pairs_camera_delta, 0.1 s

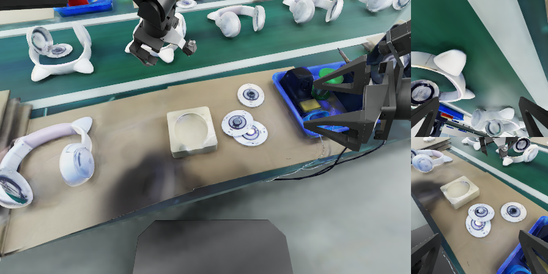R 192 -59 315, -78 -7 62, 43 -78 46, 99. L -146 -250 520, -31 13 94, -38 89 -25, 99. Base. Camera 397, 0 -50 -87

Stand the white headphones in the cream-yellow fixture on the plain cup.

R: position x=+0 y=+0 z=+0 rotation rx=-0.1 ry=+0.0 rz=+0.1 grip=-1 | L: position x=-2 y=-19 z=+12 rotation rx=-1.9 ry=-2.5 rz=-0.1 | base forward=+0 left=+0 turn_left=+0.0
